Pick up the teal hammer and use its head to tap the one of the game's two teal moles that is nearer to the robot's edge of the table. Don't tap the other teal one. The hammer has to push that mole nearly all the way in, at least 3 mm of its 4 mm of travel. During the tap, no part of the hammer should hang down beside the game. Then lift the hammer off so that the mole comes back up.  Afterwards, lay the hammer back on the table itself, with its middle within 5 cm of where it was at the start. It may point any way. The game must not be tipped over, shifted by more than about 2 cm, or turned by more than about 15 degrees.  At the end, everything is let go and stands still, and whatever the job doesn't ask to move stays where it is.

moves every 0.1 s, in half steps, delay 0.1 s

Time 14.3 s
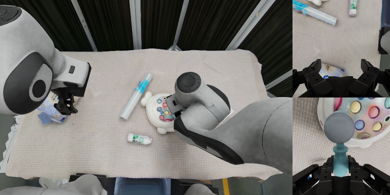C567 R553681311528596510464501593027e558540225 L442631301500600498490498401085e432547184

R495546514
R496546515
R496546515
R498542516
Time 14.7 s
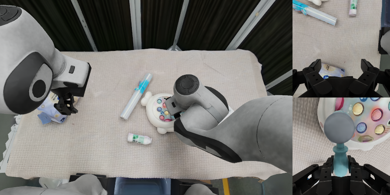C567 R553684310528596510463501593027e558540228 L442631301500600498490498401085e432547184

R500536517
R501532518
R501528518
R502526521
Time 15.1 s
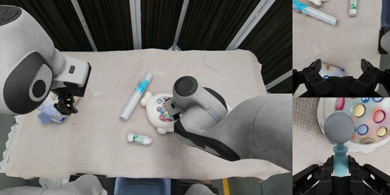C567 R552686310528596510463502593027e557541229 L442631301500600498490498401085e432547184

R502524521
R502524517
R503522512
R501516508
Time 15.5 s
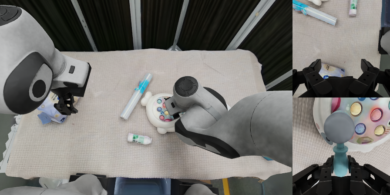C567 R553687312527596511464500593027e557541232 L442631301500600498490498401085e432547184

R500510503
hold
hold
R498496496
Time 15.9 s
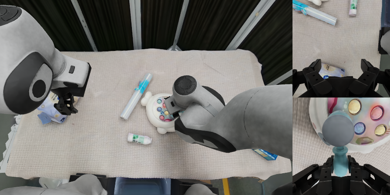C567 R553689313527596510464501593027e556542235 L442631301500600498490498401085e432547184

R498496496
R498496496
R498496496
R498496496
R498496496
R498496496
R498496496
R498478493
R499460492
R501432468499504504490
R506406442497508508490
R510416410494510511490
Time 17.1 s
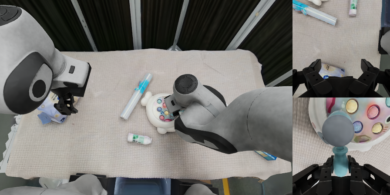C567 R553686313527596510466500594027e557541231 L442631301500600498490498401085e432547184

R510434387495508514490
R510460374495508516490
R510500377494510518490
R510528387494510518490
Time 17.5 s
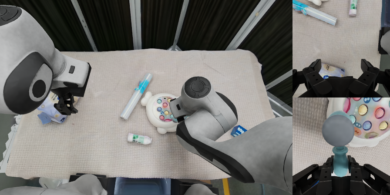C567 R555678301523597507472499596027e561539215 L442631301500600498490498401085e432547184

R507550400494510518490
R505540431496506515490
R503552452496508515490
R503560470498510513490
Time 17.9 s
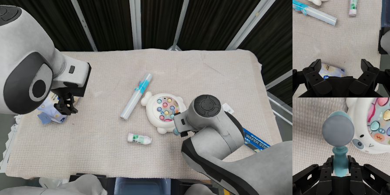C567 R556684288517599504476500597027e564539210 L442631301500600498490498401085e432547184

R504568478498512513490
R507568480496510509490
R508568486494508505490
R508562493495506504490
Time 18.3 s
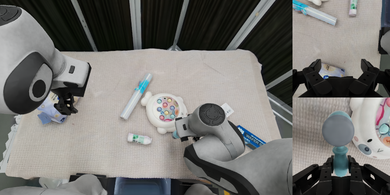C567 R555691284511599504481498598027e563539216 L442631301500600498490498401085e432547184

R508554499496504502490
R509546504
R510538507
R509530512
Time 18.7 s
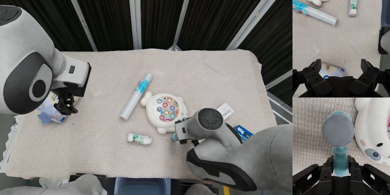C567 R555698282509600503482499598027e561540225 L442631301500600498490498401085e432547184

R509528512
R510528513
R510530513
R512528511
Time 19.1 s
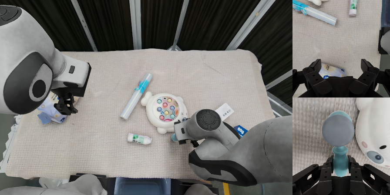C567 R555700282509600503482499598027e561541230 L442631301500600498490498401085e432547184

R512522511
R512518511
R510514513
R509510512
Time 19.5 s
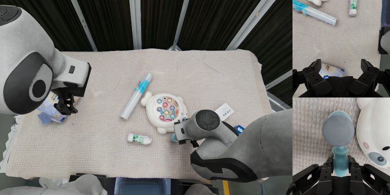C567 R555702282509600503482499598027e561542234 L442631301500600498490498401085e432547184

R509510512
R508510509
R505508506
R503506502
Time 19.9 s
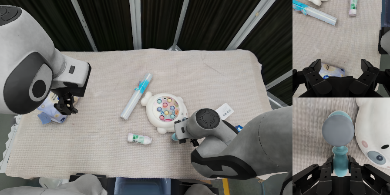C567 R556703283510600502483499598027e561542235 L442631301500600498490498401085e432547184

hold
hold
hold
R500496500
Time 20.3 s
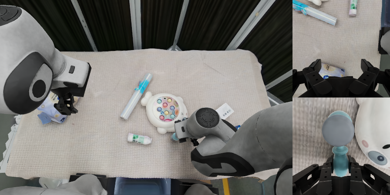C567 R556704284510600502483500598027e561543237 L442631301500600498490498401085e432547184

R500496500
R500496500
R500496500
R500496500
R500496500
R500496500
R500498500
R498502499
R500504500
R500504500
R502504501499502502514
R502504501499500502514
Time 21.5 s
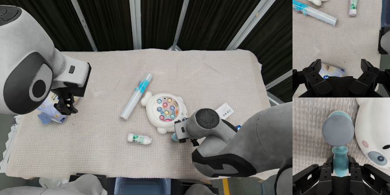C567 R556704283510600502483499598027e561543237 L442631301500600498490498401085e432547184

R500504500499500502514
R500506500497500500509
R500506500
R498506499
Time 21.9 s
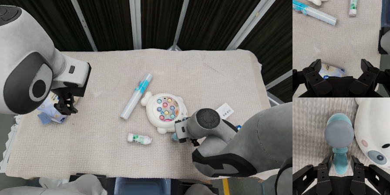C567 R556704284509600503484499599041e561543237 L442631301500600498490498401085e432547184

R500506497
R498506496
R498506496
R500504497
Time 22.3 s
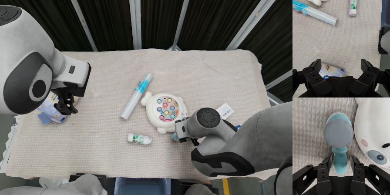C567 R556704284509600502483500599041e561543238 L442631301500600498490498401085e432547184

hold
R499484502501500498511
R498466503501500498511
R497430500501500498529
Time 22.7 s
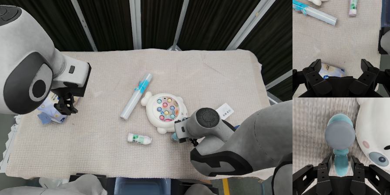C567 R556705283509600501483501599047e560543237 L442631301500600498490498401085e432547184

R498394499503500500519
R500364493506498499532
R498348486507498500520
R494366478509498502515
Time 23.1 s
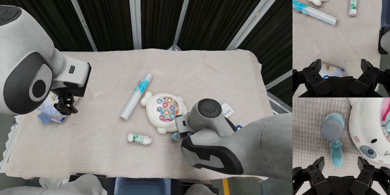C567 R556695286510599498483504599076e560540225 L442631301500600498490498401085e432547184

R492392474508500503500
R493434472508500503500
R495466474505500504500
R496486475
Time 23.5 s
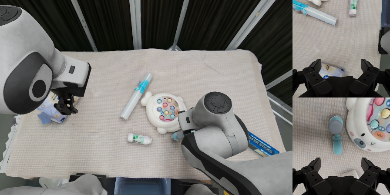C567 R556681286511599501483501598085e564539203 L442631301500600498490498401085e432547184

R497494478
R497492480
R498490483
R495488486
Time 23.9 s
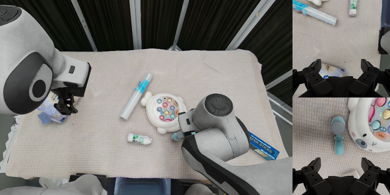C567 R556681285511599501483501598085e565539201 L442631301500600498490498401085e432547184

R497488490
R498488496
R500492497
R501498496
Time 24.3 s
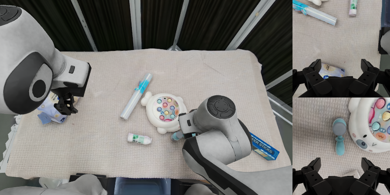C567 R555679284509600502483499599085e566540198 L442631301500600498490498401085e432547184

R500506493
R502510491
R503510492
R501508496
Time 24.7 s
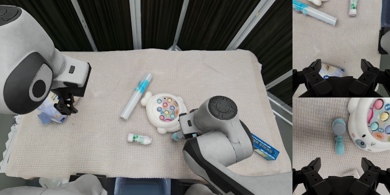C567 R555679284509600503483499599085e567540196 L442631301500600498490498401085e432547184

R501506498
R502506501
R502504504
R502502507
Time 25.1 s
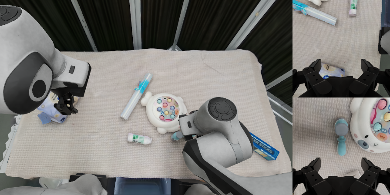C567 R555679282509600502483500599085e567540196 L442631301500600498490498401085e432547184

R503500510
R502498511
R502498514
R502498514
R502498514
R500498513
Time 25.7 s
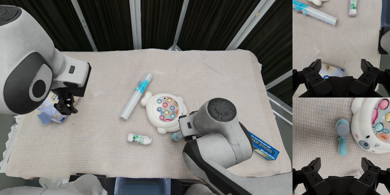C567 R555680282509600502483500599085e567540196 L442631301500600498490498401085e432547184

R503500510
R501500506
hold
hold
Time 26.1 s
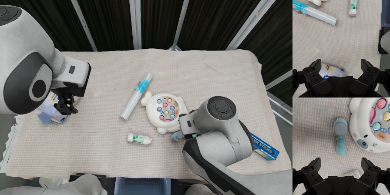C567 R556679283509600502483500598085e567540197 L442631301500600498490498401085e432547184

hold
hold
hold
hold
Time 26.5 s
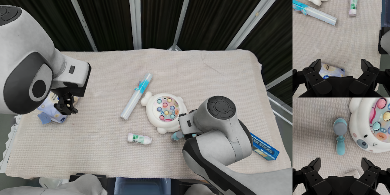C567 R556680284509600502483500598085e566540197 L442631301500600498490498401085e432547184

done
